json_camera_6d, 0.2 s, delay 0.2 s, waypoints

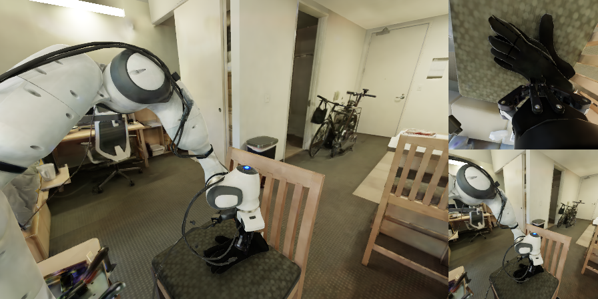R 80 386 694, 1 94 35, 51 -30 80, 9. Camera 658, -3 -94 -34
{"arm": {"position": [0.080, 0.386, 0.694], "rotation": [-0.858, -0.172, 0.484, 0.514, -0.300, 0.804], "gripper": 0.009}}

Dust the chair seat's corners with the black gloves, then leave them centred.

{"arm": {"position": [0.035, 0.364, 0.749], "rotation": [-0.859, -0.153, 0.489, 0.511, -0.305, 0.803], "gripper": 0.000}}
